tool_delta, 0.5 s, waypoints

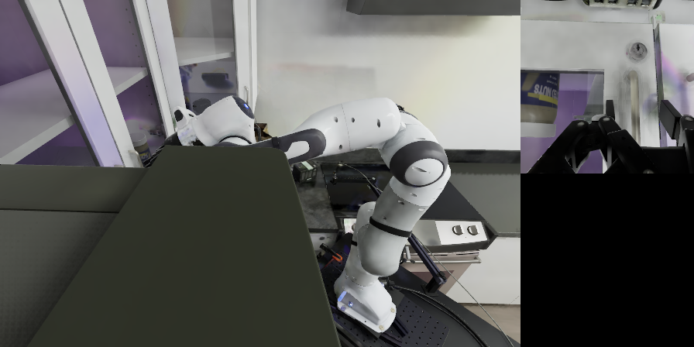R -325 407 574, -84 54 3, -2 1 -100, 50. Camera 989, 0 59 81, 100 0 0

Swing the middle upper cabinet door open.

R496500509499500501499
